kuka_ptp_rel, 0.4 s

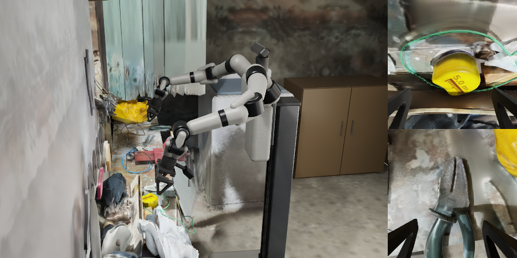R joints -44 56 -33 -73 81 59 12, 512 -439 70, 37 -6 -93, -17 -99 0, 70. L joints -52 65 -50 -78 -96 -52 -3, 486 423 79, 37 1 -93, -4 100 -1, 89. Camera 500 1795 814, -10 -93 -34, -99 11 0

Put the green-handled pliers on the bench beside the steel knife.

R: PTP_REL {A1 -0.42, A2 -1.42, A3 -0.03, A4 1.90, A5 -1.66, A6 -0.13, A7 -1.18}
R: GRIP(71.7)
L: PTP_REL {A1 0.42, A2 -1.28, A3 0.81, A4 1.58, A5 -1.59, A6 -0.41, A7 0.89}
L: GRIP(89.9)
